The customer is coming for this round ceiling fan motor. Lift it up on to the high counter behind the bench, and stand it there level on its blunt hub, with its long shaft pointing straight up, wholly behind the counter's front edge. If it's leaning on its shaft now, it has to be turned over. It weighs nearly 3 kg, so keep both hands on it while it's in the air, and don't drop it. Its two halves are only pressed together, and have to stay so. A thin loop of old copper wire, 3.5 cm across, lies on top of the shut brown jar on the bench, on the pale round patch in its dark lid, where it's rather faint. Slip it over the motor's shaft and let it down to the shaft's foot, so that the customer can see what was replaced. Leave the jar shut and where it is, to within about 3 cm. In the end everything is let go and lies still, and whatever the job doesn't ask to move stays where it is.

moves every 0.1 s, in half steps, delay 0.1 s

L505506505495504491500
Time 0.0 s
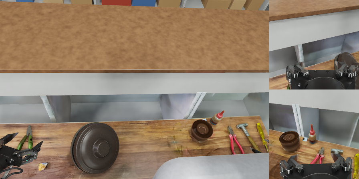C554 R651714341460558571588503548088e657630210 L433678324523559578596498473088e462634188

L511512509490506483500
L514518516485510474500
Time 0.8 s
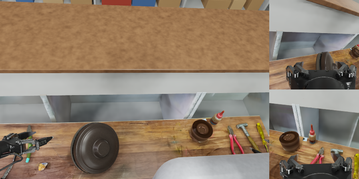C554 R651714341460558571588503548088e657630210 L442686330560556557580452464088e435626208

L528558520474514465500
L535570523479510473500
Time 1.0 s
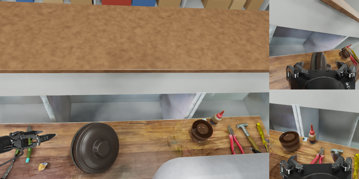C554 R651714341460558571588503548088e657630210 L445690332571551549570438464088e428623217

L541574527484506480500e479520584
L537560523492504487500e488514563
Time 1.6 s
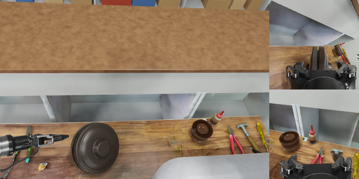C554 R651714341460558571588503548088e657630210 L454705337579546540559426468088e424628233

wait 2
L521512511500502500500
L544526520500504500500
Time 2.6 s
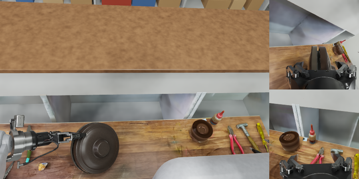C554 R651714341460558571588503548088e657630210 L469713343582545536557426465088e427634240

hold
hold
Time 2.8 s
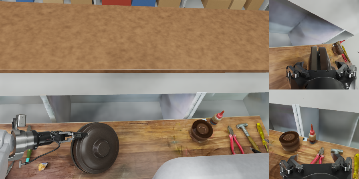C554 R651714341460558571588503548088e657630210 L469714344582545536556425465088e427635241

hold
hold
L500500500500500500460
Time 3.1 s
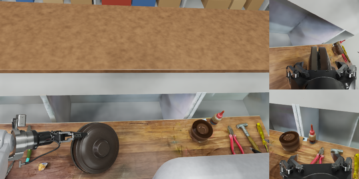C554 R651714341460558571588503548088e657630210 L469714344582545536556425465088e427635241

L500500500500500500460
L500500500500500500460
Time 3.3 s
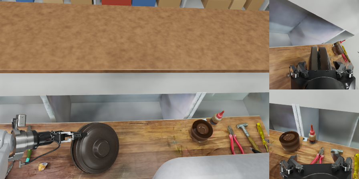C554 R651714341460558571588503548088e657630210 L469714344582545536556425465068e427635241

L500500500500500500460
L500500500500500502460
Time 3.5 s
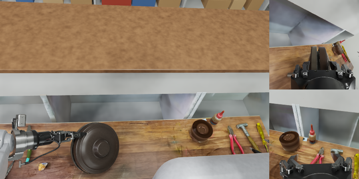C554 R651714341460558571588503548088e657630210 L469714344582545536556425465054e427635241

L500500500500500502460
L500500498500500500460
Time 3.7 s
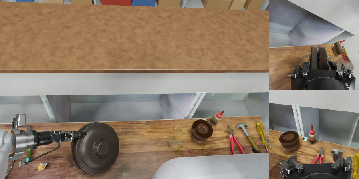C554 R651714341460558571588503548088e657630210 L470714344582545536557426465054e427635241

hold
hold
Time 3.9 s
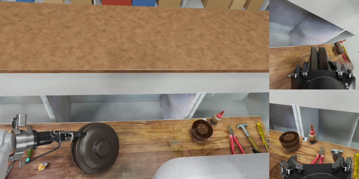C554 R651714341460558571588503548088e657630210 L469714344582545536557426465053e427635241

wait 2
R478496499500492500494 L504498497503500504490
R456492498500484498494 L511496493505500509490
R426486499500474496500 L520486486508500513490
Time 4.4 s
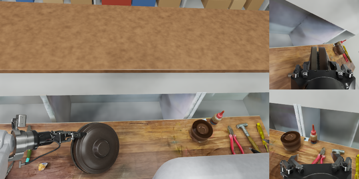C554 R648714341458558569586502551085e658629210 L469713344580547537559427464053e426634239

R404484498499466496500 L531480482510502515490e478450463
R379480499499458496500 L541476481512508518490e475446475
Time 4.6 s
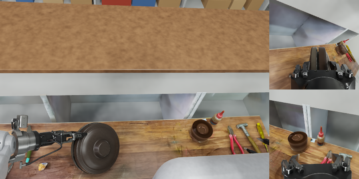C554 R640712341452559565581501559082e660628212 L470712343577550539563432463052e425631236

R365476499500454496500 L547476482514514520490
R357474498500450496500 L551476482516522520490
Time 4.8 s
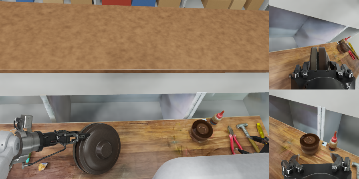C554 R628711341443560556570500571082e664627216 L474710342575553540567438458052e423625234

R357474496499450494500 L554478485516530518490
R357472498501450494500 L553480482516532518490
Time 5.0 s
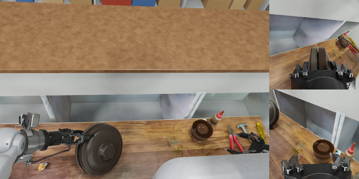C554 R614709341436562545557499582082e669627223 L478708340574557537567446449052e421622233

R355472498500448496500 L553482482516530518490
R359474498501450494500 L549484476518530516490
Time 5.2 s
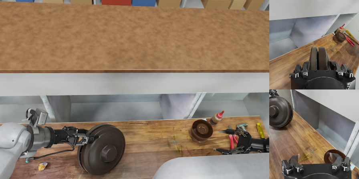C554 R599706340430563532541498591082e672628232 L482706339573560532564454439052e420620234

R361472499501450494500 L548486474518530516490
R357472496500448496500 L542488469518530514490
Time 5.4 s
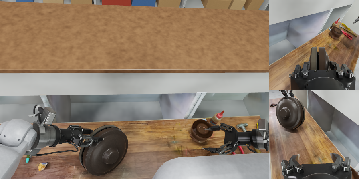C554 R584704340427565519523498597082e674632244 L487704337573562529560463429052e419618235

R359474500501450494500 L541490465520530515490
R359480500501450494500 L535492460521530513490
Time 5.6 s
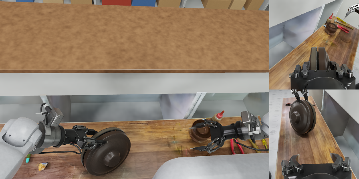C554 R570702339426567504504498600082e671638257 L490703334572565526554471421052e418616236

R359482500500448496500 L534494458521530511490
R365496501500450496500 L525496459519528510490
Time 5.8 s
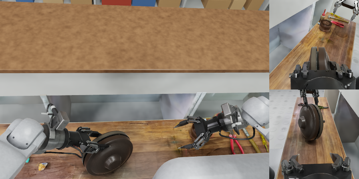C554 R555700338428569490485499599082e664646271 L493703331571566523546481413052e417612235

R369506498501452494500 L521498460519526508490
R406536490499460494500e425508614 L517498464515520506490
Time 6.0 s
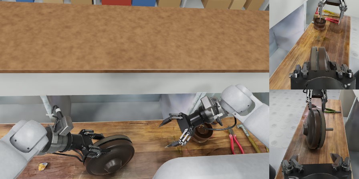C554 R541700338432570477468499595082e654651286 L495702327571567521538489408052e416609235

R441560489499470496500e452494581 L512500469514516504490
R475566491499482496500 L509500475510514503490
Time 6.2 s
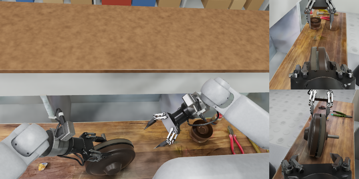C554 R532703336437571468455499589082e646653296 L497702324571567520532495405048e416606235

R481550490498488498500 L498504488509510505460
R492526497e494492519 L497504494506506503460
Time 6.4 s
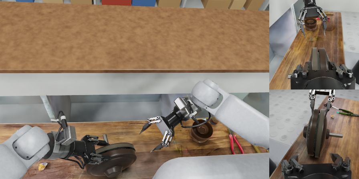C554 R529710335439571464449500586082e643653300 L498702321572567519527499404045e415604235

R498508500e504490515 L496504500502500502460
R504502502 L494504501
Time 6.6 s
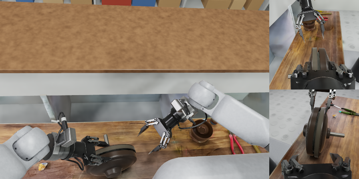C554 R528712334440571463448501585082e642652302 L498702321572567519525500403045e415603235

L494504501
L494504503
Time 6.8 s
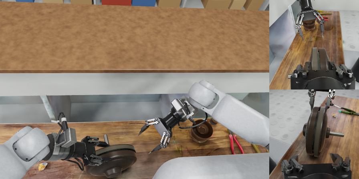C554 R528712335440571463448501586082e642652302 L498702320572567519526500403045e415603235

L496504503
L496504501
L496504501
R483520490 L496504503
R466540480 L496504503
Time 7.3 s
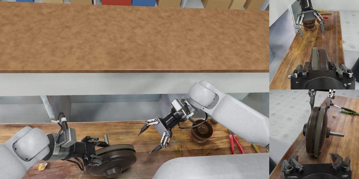C554 R528712335440571463448501586082e642652302 L498702320572567519526500403045e415603236

R456550466 L496504501
R458552468500498500500e475512505 L494504501
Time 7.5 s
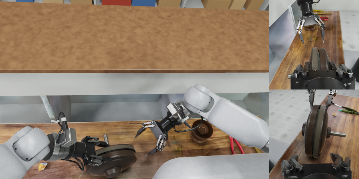C554 R524717332440572464448500586082e640654302 L498702320572567519526500403045e415603235

R461544473e477508507 L494504501
R469538478 L496504501
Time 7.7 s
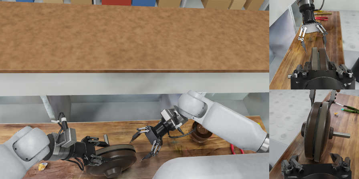C554 R520722329441572463448500585082e637655302 L498702320572567519526500403045e415603236

R481520490 L496504503
R495508491 L496504503
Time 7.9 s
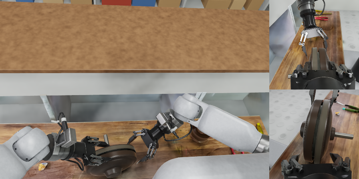C554 R517725328441572463448500585082e635656302 L498702320572567519526500403045e415603236

L496504501
L494504501
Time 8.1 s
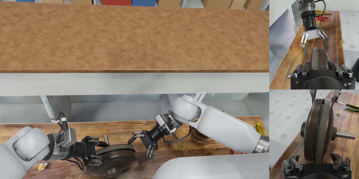C554 R517726327441572463447500585082e635656302 L498702320572567519526500403045e415603235

L496504503
L496504503
L494504501
L494504501
R498500500500500500460 L496504501
R498500502500500500460 L496504503
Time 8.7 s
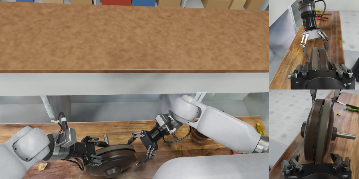C554 R517726327441572463447500585077e635656302 L498702320572567519526500403045e415603236

R498500500500500500460 L496504503
R501500494498498500460 L494504501
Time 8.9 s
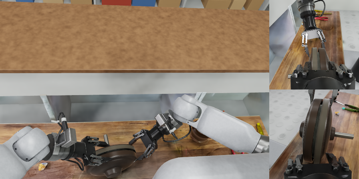C554 R516726328440572464448500585060e635656302 L498702320572567519526500403045e415603235

R501500494498498500460 L494504501
R501500494498498500460 L496504501
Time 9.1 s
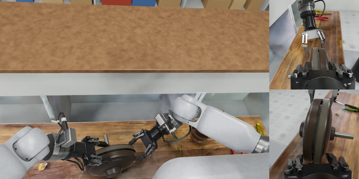C554 R516726328440572464448500585060e634656302 L498702320572567519526500403045e415603236

R501500494 L496504501
R501500494 L496504503
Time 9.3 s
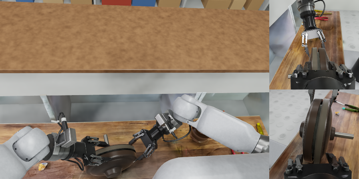C554 R516726328440572464448500585060e634656302 L498702320572567519526500403045e415603236

R500500496 L496504503
R501500494 L496504501
R501500494 L496504501
R501500494 L496504501
R501500494 L496504501
R501500494 L496504501
R501500494 L496504501500500500540
R501500494 L496504501500500500540
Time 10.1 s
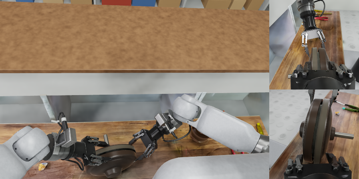C554 R516726328440572464448500585060e634656302 L498702321572567519526500403047e415603235

R500500496 L496502503500500502535
R502504498500500500460 L500498504500500500516
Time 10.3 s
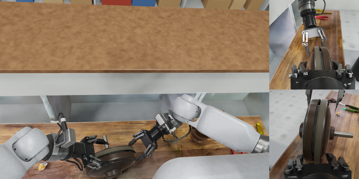C554 R516725328441571463447500585058e634656302 L497703320571568519526500403075e415604235

R502504500500500500460 L502496502
R500504500500500500460
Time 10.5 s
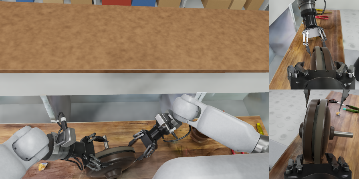C554 R516725327441571463447500585058e634656302 L497703321571568519526500403084e415604235

hold
hold
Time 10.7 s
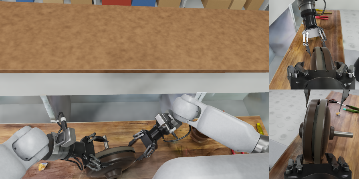C554 R516725327440571463447500585058e634656302 L497703321571567519526500403084e415603236

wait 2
L477496493500502502500
L453492486500504502500
L424510478500506504500
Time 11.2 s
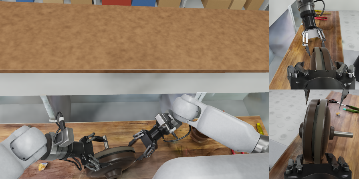C554 R516725327440571463447500585058e634656302 L495701320572567518524500403084e414600237

L411526473499508506500
L415552473497508508500
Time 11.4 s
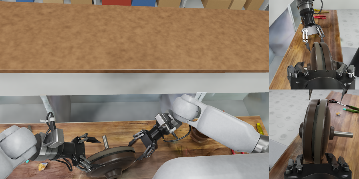C554 R516725327440571463447500585058e634656302 L488702318572567517522501402084e413594239

L426570479497510506500e518592456
L459582493500506502500e530624457
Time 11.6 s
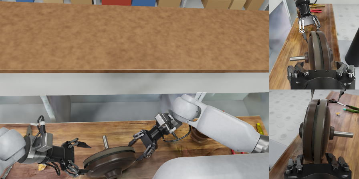C554 R516725327440571463447500585058e634656302 L480708314571570512517500401084e414597238

L477586503500504502500
L498570504500504502500
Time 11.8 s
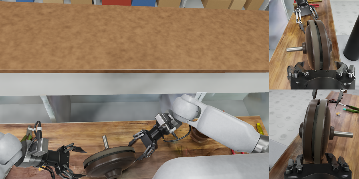C554 R516725327440571463447500585058e634656302 L476716313570571510514500401084e417608234

L503556504502504502500
L506528503
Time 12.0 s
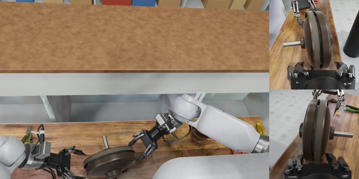C554 R516725327440571463447500585058e634656302 L476723313570571509512500401084e419616233

L502510500
hold
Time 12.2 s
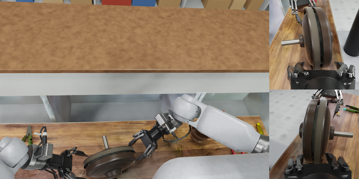C554 R516725327440571463447500585058e634656302 L477726313570571508511501401084e420619234

hold
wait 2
L500500500500500500460
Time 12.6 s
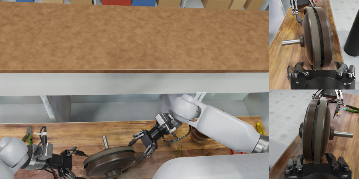C554 R516725327440571463447500585058e634656302 L476726313570571508511501401084e420619234

L500500500500500500460
L500500500500500500460
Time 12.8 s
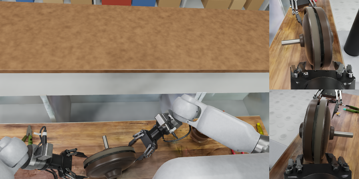C554 R516725327440571463447500585058e634656302 L476726313570571508511500401064e420619234

L499500506500498500460
L499500506500498500460
